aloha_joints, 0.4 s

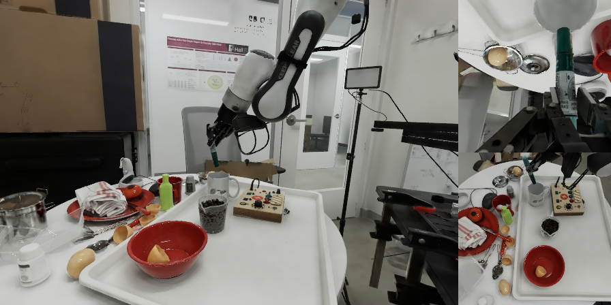R joints -10 40 -12 -110 -29 187 33, 718 -214 215, 55 -22 -81, 33 94 -2, 22. Camera 350 484 336, 39 -90 -19, -91 -41 2
[-0.168, 0.693, -0.207, -1.922, -0.504, 3.269, 0.577, 0.26]

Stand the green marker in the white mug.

[-0.171, 0.738, -0.215, -1.906, -0.489, 3.332, 0.592, 0.00]
